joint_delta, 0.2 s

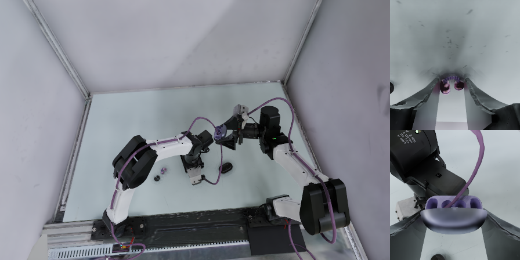R joints 9 68 41 7 -65 -17, 275 -114 228, 26 96 -14, 97 -26 -1, 64. L joints -52 121 83 -49 -8 113, 295 14 12, 14 4 -99, -26 97 1, 29. Camera -186 2 956, 56 -3 -83, -7 -100 -2

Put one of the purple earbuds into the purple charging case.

R500500500500500500459 L501498498493501501493
